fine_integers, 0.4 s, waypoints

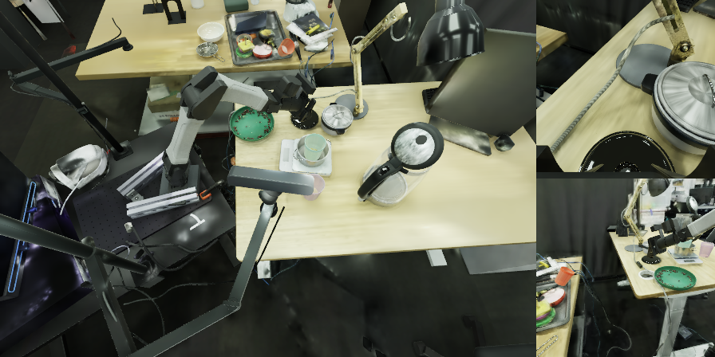R 517 259 33, 77 38 -51, 45 -89 0, 50. Camera 318 -453 831, 3 46 -89, 100 -6 0
51720,25859,3270,-24820,-5869,-14123,5005

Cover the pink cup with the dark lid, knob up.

51450,25681,2735,-24881,-5896,-14064,750
